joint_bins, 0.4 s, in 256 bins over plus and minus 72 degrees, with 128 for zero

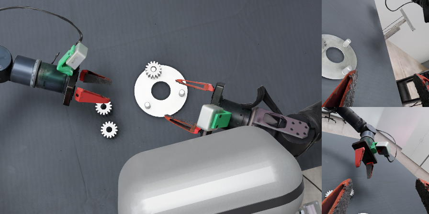R joints 1 131 -24 -115 -51 48, 298 -28 254, 57 82 -8, 77 -50 38, 65. L joints -19 141 -95 -63 66 56, 376 111 156, -43 -86 -25, -71 15 69, 62. Camera 156 44 1018, 18 -5 -98, -26 -96 0

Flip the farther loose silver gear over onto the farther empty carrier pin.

128 128 128 128 128 128 172 126 104 181 210 80 48 173
